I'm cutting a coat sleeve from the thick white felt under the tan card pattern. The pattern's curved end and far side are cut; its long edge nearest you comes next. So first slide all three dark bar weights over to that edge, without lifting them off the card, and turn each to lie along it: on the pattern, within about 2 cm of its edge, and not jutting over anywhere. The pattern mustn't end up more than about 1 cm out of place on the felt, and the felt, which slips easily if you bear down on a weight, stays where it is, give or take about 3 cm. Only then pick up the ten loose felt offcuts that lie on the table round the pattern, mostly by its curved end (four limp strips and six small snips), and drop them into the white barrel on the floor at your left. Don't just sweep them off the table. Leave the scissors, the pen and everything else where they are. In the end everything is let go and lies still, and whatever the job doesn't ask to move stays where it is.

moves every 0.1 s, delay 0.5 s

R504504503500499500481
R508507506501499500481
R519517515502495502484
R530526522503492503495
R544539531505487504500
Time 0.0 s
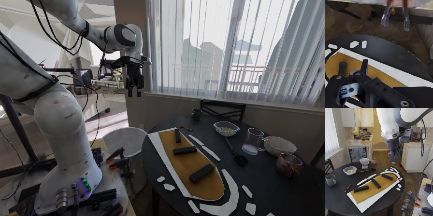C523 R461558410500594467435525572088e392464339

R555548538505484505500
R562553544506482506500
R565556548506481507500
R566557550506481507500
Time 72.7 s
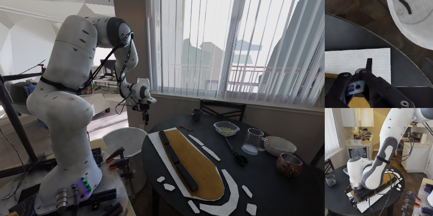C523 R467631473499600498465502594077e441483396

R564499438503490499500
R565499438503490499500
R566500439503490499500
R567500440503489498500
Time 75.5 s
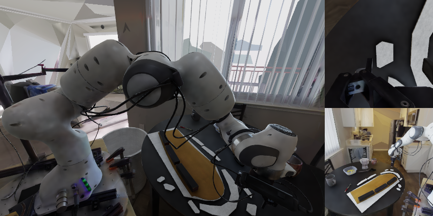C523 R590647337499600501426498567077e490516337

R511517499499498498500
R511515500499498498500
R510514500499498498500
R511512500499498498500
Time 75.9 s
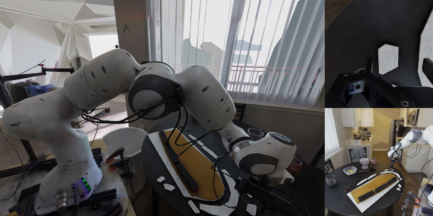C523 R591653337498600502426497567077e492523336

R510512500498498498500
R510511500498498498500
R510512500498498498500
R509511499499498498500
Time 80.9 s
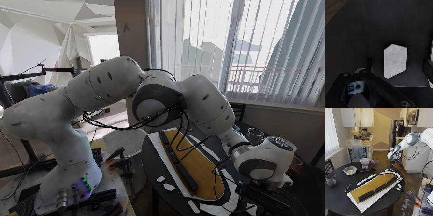C523 R593659337500600501425499566077e494528338

R500500500500500500460
R499500500500500501460
R499500500500500501460
R499500500500500501460
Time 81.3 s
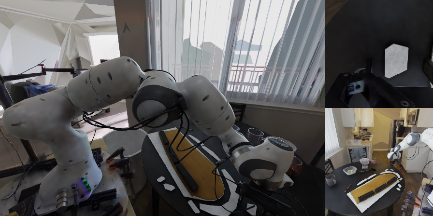C523 R594659337500600501425499566077e494529338

R499499500500500501460
R497501501500500501460
R496502501500500501468
R496502501500500501468
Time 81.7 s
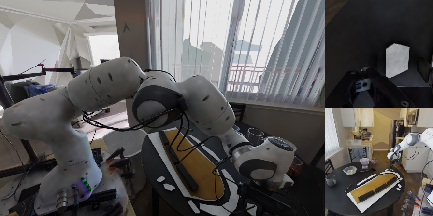C523 R594659337500600501425499566058e494529338

R496502501500500501468
R496502501
R496502501
R496502501
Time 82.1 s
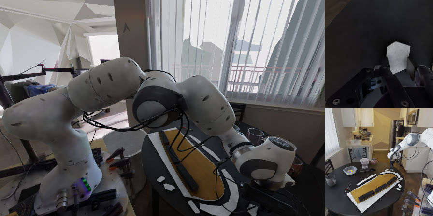C523 R595658337501600501425500566032e494529338

R496502501
R496493501
R496484501
R492461506
R489437511
R471428531
R451428549499500503490
R432445566499501504490
R421461574498501504490
R417477576498501503490
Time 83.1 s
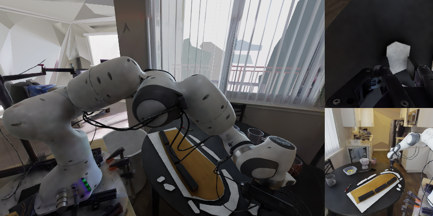C523 R596656337502600501425501566032e493527338

R418486573
R420490570
R423489567
R425488566
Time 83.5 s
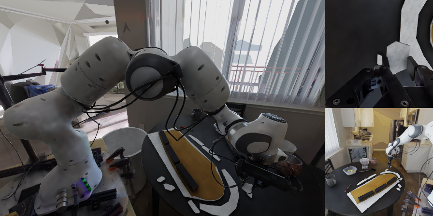C523 R590639352501600502424500565032e489511342

R427487566498502498490
R429487566498502498490
R430487566498501498490
R432487565498501498490
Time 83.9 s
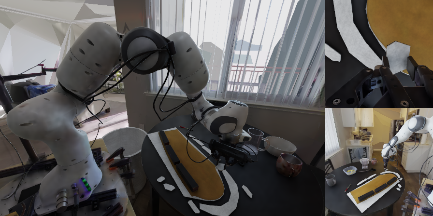C523 R570637378498600502424497564032e482499353

R433487564498501498490
R435488564498501498490
R436489564498501497490
R437489564498501497490
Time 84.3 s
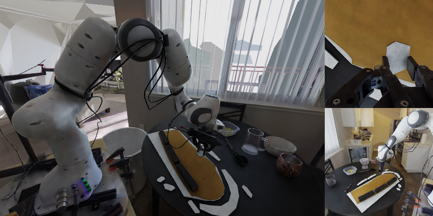C523 R552637402498600502424497565032e476492363

R438490564498501497490
R438490563
R438491562
R438491561
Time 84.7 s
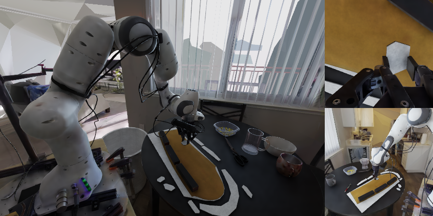C523 R533637426497600502424497565032e470489374

R438492560
R436493558
R434495557
R431498554
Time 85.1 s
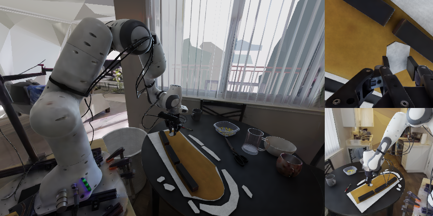C523 R514636449498600501424498565032e463489384

R430500552
R428501549497501499490
R427501547497501499490
R425501544498501499490
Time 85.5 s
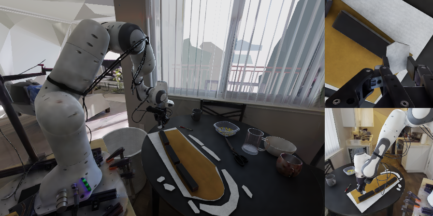C523 R493634470499600502424498565032e455489394

R424500542498502498490
R426500538497502498490
R429500535497501498490
R447501526497501498490
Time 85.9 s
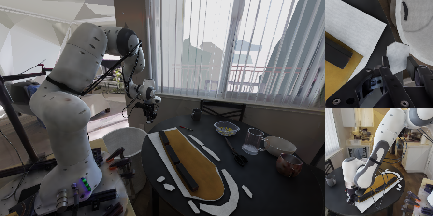C523 R470634488498600502424497565032e446492402

R464501518498501498490
R486501508498502498490
R499501501498502498490
R506500497497501498490
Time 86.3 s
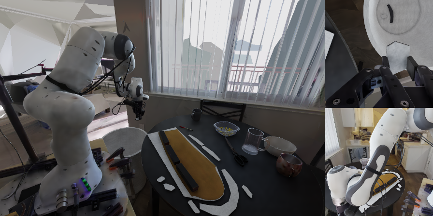C523 R445634502498600502424497565032e437495409

R506499496497501497490
R505499495498501497490
R504499495498501498490
R503499495
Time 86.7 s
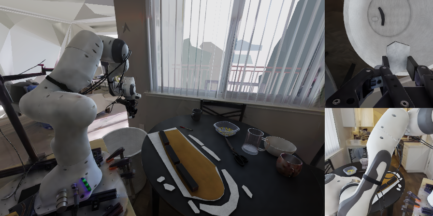C523 R431634509498600503424496565032e431498413

R502498496
R501498498
R500498499
R500498499
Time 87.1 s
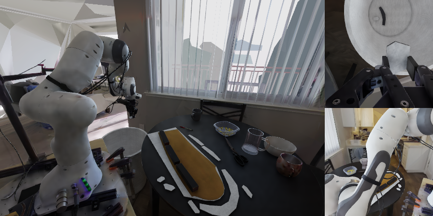C523 R432634509498600502424498565032e431499414

R500498499
R500498499
R500498499
R499498499
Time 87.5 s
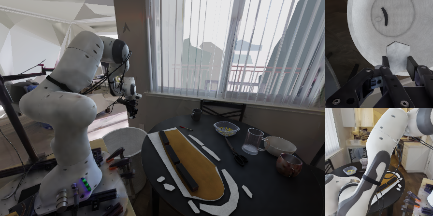C523 R433635509499600500425499566032e432499414

R499498499
R499498499
R499498499
hold
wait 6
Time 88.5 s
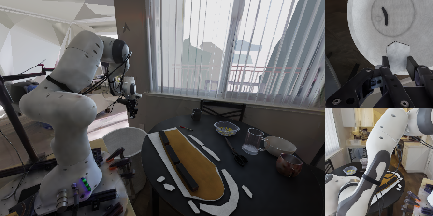C523 R433634509500600500425499566032e432498414

R506501493500499500540
R512500488500498500540
R530500473500496500540
R545499461501493500536
R559499449502489500526
R566498442503487500516
R567498438503486500506
